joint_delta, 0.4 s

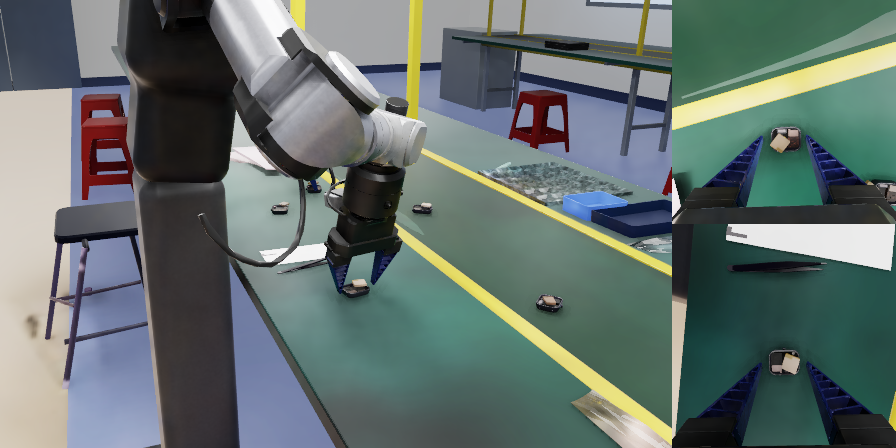R joints -15 -63 41 -124 -59 68 -140, 204 -190 22, -5 34 -94, 98 18 1, 66. L joints 1 37 12 -102 43 79 106, 328 400 22, 34 -8 -94, -25 -97 -1, 65. Camera -184 -1137 501, 33 88 -34, 94 -35 0

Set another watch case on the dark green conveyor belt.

R482487534513497468508470 L500495495510497490504471
